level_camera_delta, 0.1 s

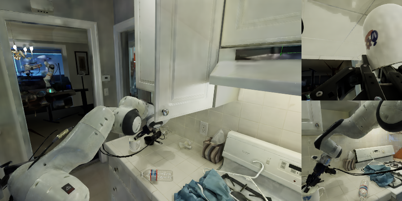R -116 596 1084, -68 69 25, -44 -12 -89, 10. Camera 698, 0 26 97, 100 0 0

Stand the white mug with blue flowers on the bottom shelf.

R496462495500501502490
